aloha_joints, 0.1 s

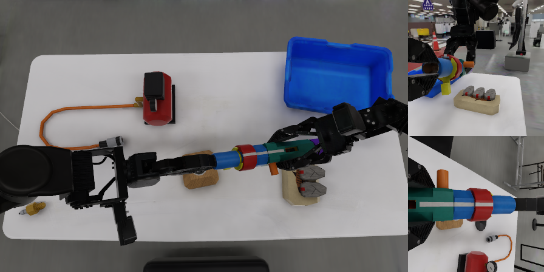R joints 68 -147 -7 -75 -87 -50 53, 438 -163 202, -16 78 -61, 98 19 0, 46. L joints 73 128 47 -110 -18 -19 16, 407 -3 264, 17 -92 -35, -7 34 -94, 16. Camera 302 -1 849, 27 1 -96, 0 -100 -1
[1.266, 2.230, 0.815, -1.916, -0.318, -0.325, 0.275, 0.15, 1.192, -2.564, -0.123, -1.317, -1.518, -0.879, 0.924, 0.44]

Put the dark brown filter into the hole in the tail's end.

[1.266, 2.230, 0.815, -1.917, -0.318, -0.325, 0.275, 0.03, 1.192, -2.564, -0.123, -1.317, -1.518, -0.879, 0.924, 0.34]
